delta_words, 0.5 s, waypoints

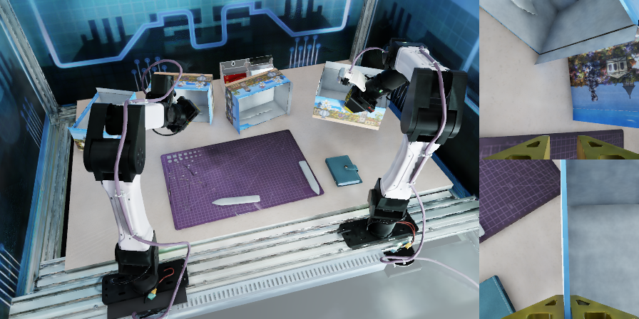R 308 689 857, -54 80 26, 31 -10 95, 2. L -147 725 862, 35 63 70, 68 -68 27, 16. Camera 856, 0 73 68, 100 1 0

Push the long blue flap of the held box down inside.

R left 36 down 19 near 84 tipnear 6 ccw 21 tipleft 1 close 2 L right 18 up 29 near 9 tipaway 3 cw 19 tipleft 9 close 9
